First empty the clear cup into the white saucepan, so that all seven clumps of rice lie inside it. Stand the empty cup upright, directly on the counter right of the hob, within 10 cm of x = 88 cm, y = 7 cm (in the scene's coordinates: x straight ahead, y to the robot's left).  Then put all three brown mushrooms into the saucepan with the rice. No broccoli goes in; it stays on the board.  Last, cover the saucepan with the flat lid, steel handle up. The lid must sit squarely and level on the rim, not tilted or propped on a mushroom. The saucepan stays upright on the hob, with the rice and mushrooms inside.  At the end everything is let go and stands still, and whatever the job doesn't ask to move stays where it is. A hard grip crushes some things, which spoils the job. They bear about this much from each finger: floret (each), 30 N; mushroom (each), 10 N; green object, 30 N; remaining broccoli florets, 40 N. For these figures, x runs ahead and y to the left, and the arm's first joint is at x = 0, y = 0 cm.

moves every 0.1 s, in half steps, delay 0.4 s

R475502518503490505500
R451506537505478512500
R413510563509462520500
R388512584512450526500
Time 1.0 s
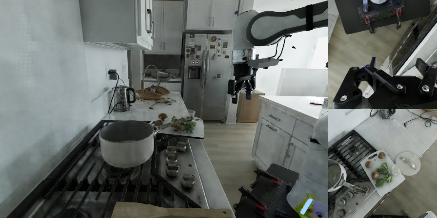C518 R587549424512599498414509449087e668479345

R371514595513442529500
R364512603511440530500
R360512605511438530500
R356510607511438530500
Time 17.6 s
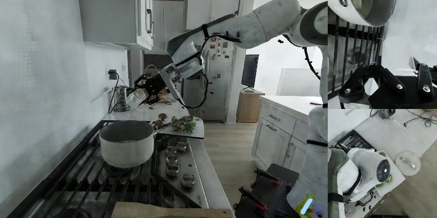C518 R468549438419557486448419474062e613478387

R514522689561478483490
R513520691561478483490
R513522691561478483490
R512522692561478483490
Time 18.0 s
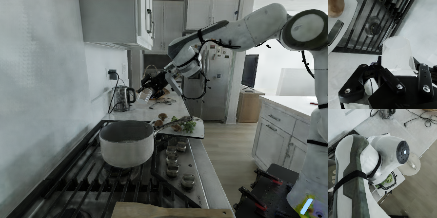C518 R473552462424565495446433449062e609481393

R506538683559478482490
R502554676558478483490
R488584649553478484490
R477608627548480486490
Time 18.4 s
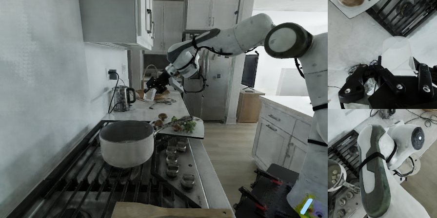C518 R478556490429569508448455428062e604488402

R467626592541482488490
R458634566536484491490
R457626548529488493490
R459614539524490496490
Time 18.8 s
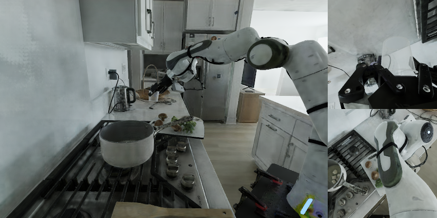C518 R482565513432571518454479414062e598498412

R469582531518494500490
R474554525514496502490
R481526520512498502490
R482506516510498503490
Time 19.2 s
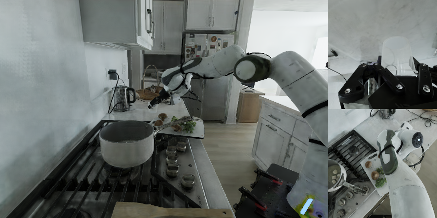C518 R479588521435572523460493409062e592511419

R485500508509498502490
R486500507507498501490
R488500505507498501490
R488500505
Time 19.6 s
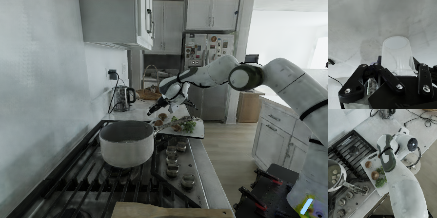C518 R477598523435572525461497408062e589519423

R488500505
R488500505
R491500505
R492500504
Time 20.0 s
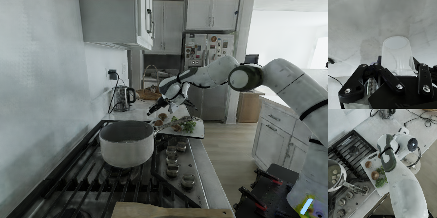C518 R477598524435571525462498408062e589520423

R496500502
hold
hold
hold
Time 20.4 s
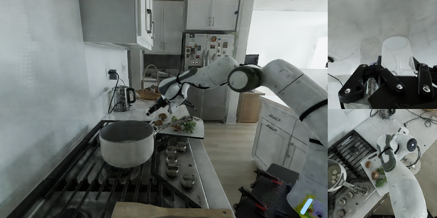C518 R476599524434571526462499407062e589520423

hold
R501500498498500499525
R501500498498500499525
R501500498498500499525
R501498498498500499519
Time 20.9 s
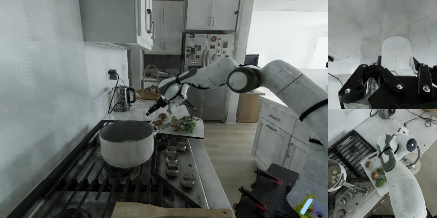C518 R475599525434570527462500407062e589521424

R501496498500500500510
R501496498
R502496501
R502496501
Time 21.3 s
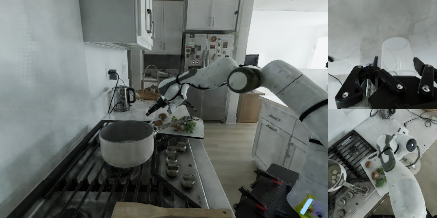C518 R475599525434570527462500407081e588521424

R502496501
R503496500
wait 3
R508472496
R516446493
R530410483497506497500
R546384470494510495500
R557392441481526489500
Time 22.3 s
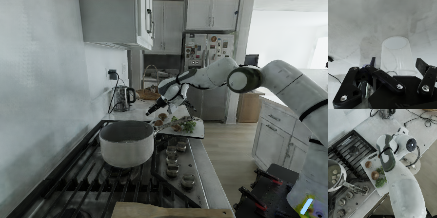C518 R475599525434570527463500407087e589521423

R563410415472540484500
R565444398465552479500
R563472391461560478500
R564490389460566477500
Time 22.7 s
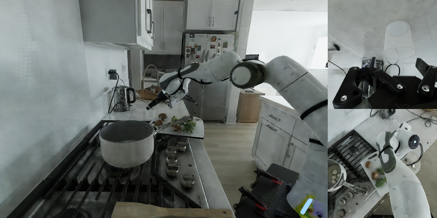C518 R477586526435570530459501409087e590514420

R564498392460570477500
R564496395460574477500
R563492396458576478500
R563488396458576478500
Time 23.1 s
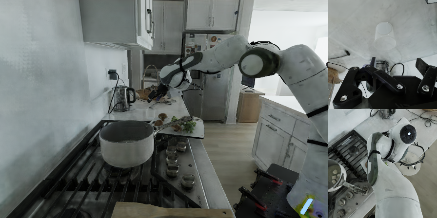C518 R483574514449579533439494421087e591501407

R560486397460576477500
R556484398460576477500
R549480400461576475500
R538480417468564479500
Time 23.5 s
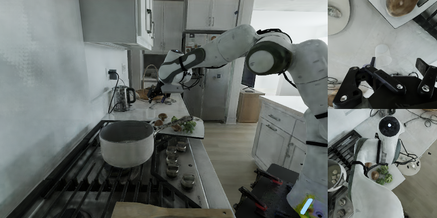C518 R490573499471590531414490450087e590495395

R530482433474552481500
R518490460485534487500
R508498478492520491500
R501502490497510495500
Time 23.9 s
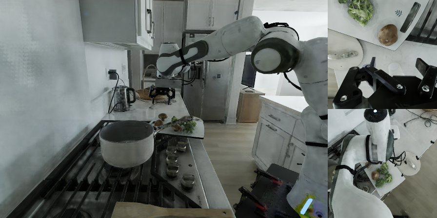C518 R498571485491598519401494487087e590493389

R498506493498506496500
R497506495
R497504495
R497502495
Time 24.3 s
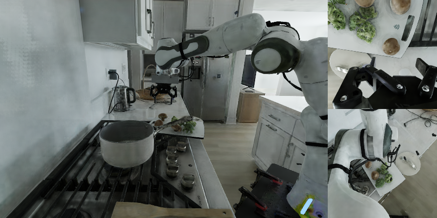C518 R501568479499599511400498504087e590493389

R495502496
hold
hold
hold
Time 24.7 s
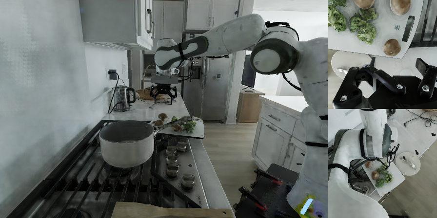C518 R501569478500599511400499506087e590494389

hold
hold
hold
hold
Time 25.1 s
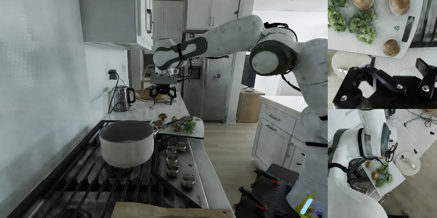C518 R501569478501599511400500506087e589494389

R500524500499500502479
R502548504499504502479
R502578507499504502481
R501598511500506503490
R497600513
R497592510
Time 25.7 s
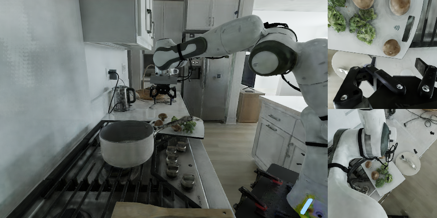C518 R501570478502599511400501506080e588495389

R494570508
R493552505499500507500
R493530505499500507500
R492516504499500507500
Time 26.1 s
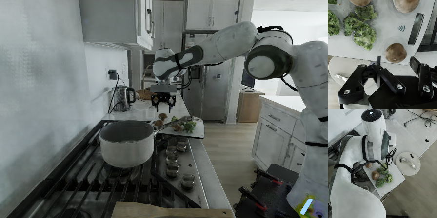C518 R502582479504599511400503509065e586497389

R493508502499500507500
R492506501499500507500
R492508501499500507500
R493508502499500507500
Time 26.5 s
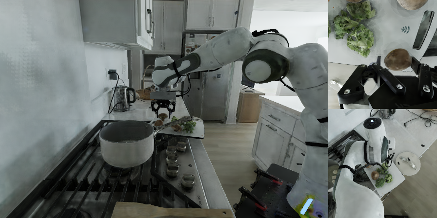C518 R502589480504599511400503509065e584500389

R496506499498500506500
hold
R501498496
R501494496
R502494494
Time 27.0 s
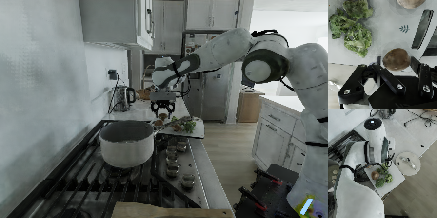C518 R501590480503599512400502509065e584500390

R501496496
hold
hold
hold
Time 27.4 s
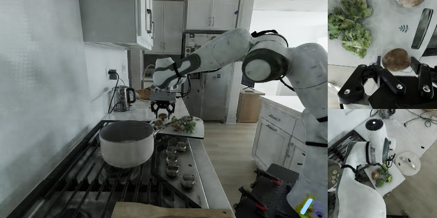C518 R501591480501599511400500510065e585499391

hold
hold
hold
R500500503501498498492
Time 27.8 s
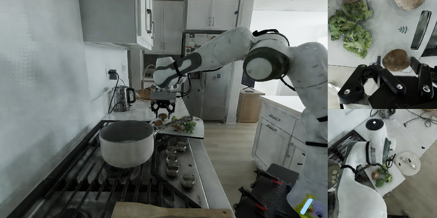C518 R501590480501599510400500510065e585499390

R500500503501498498492
R500500503501498498493
hold
hold
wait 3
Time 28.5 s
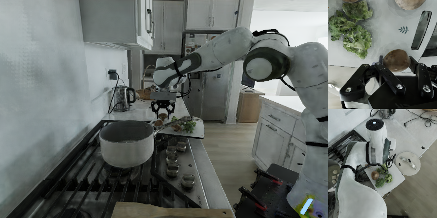C518 R501590480501599510400500510057e585499390

hold
hold
R500480503
R500458503
R498422499
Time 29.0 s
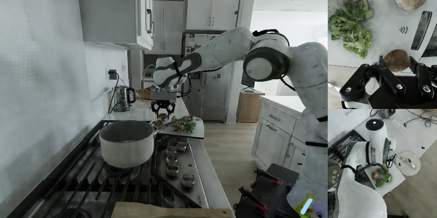C518 R501590480501599510400500509057e585499390

R502392491498500499500
R493378465497488500500
R485376440496478499500
R469402403496460499500
R455428376494446498500
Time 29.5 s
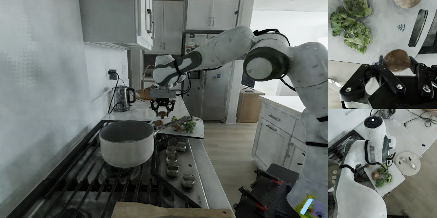C518 R500585481501599512400500507057e586498390

R448450360495436496500
R447462354495432496500
R450468354497432497500
R453468357495432496500
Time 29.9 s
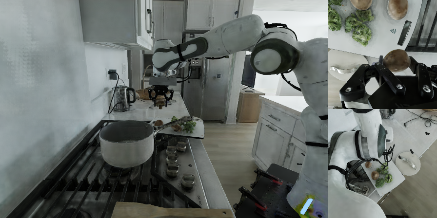C518 R496569474499599512400499494057e590494388

R456466356495430496500
R457466358495430496500
R455462361497430497500
R452462364498430496500
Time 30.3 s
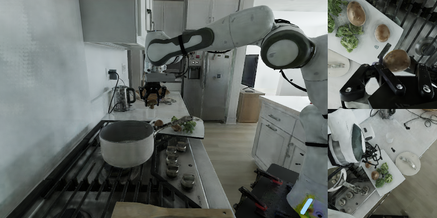C518 R485563453495599511408500461057e592490383

R449462364498430496500
R448462366498430496500
R455470389500440497500
R459478411501450496500
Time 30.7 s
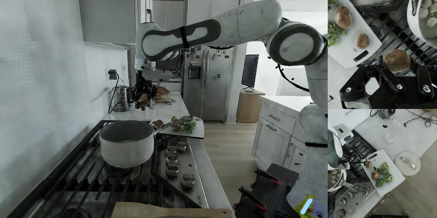C518 R476559431492599507428499430057e593489380

R473490451501470496500
R484498479501484496500
R491502498501492496500
R497504503
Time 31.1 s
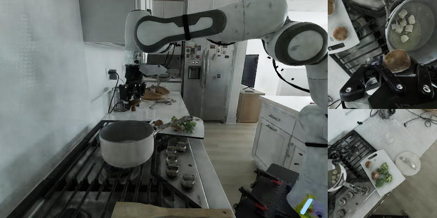C518 R469553411490599503456498410057e592490377

R499502504
hold
hold
hold
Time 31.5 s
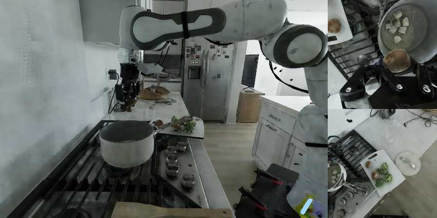C518 R466552406490599503465499406057e590491376

hold
hold
hold
hold
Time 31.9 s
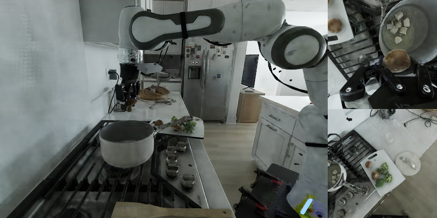C518 R466552407492600503465500406057e589492376

hold
hold
R489502475500498500500
R479504454500494500500
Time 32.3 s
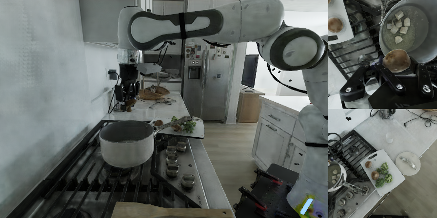C518 R466552407492600503466500406057e588493376

R465524429500488500500
R455544413502486501500
R461576428503488500500
R466598451503492503500
R474612478
R485618496
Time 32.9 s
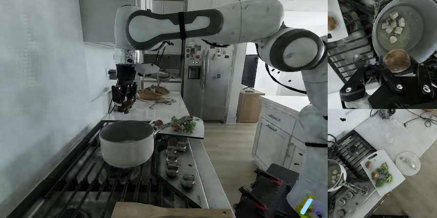C518 R464554400492600502469499405057e587494376

R497608500
R501594498
R504570495
R504550495
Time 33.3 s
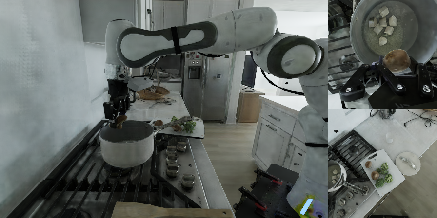C518 R459567392493600501474499404057e583498373

R504528495
R503514497
R503506497
R503502497
